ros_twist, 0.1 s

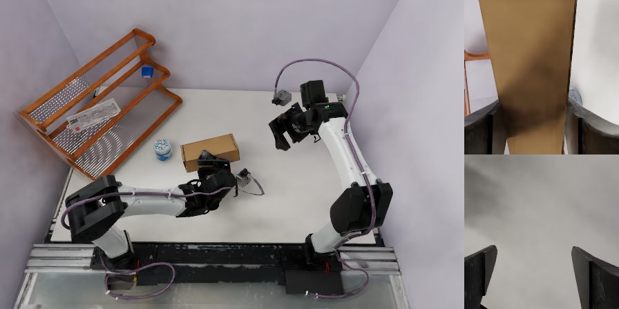R 348 -213 208, 40 37 -84, 68 -74 0, 80. L 290 46 157, 95 -10 -31, -32 -13 -94, 50. Camera -184 1 969, 52 -4 -85, 0 -100 5

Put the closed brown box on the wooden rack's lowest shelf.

right_twist: {linear: {x: 0.000, y: 0.000, z: 0.000}, angular: {x: 0.00, y: 0.00, z: 0.00}}
right_gripper: {position: 0.080}
left_twist: {linear: {x: -0.015, y: 0.134, z: 0.027}, angular: {x: 0.03, y: 0.01, z: 0.33}}
left_gripper: {position: 0.030}
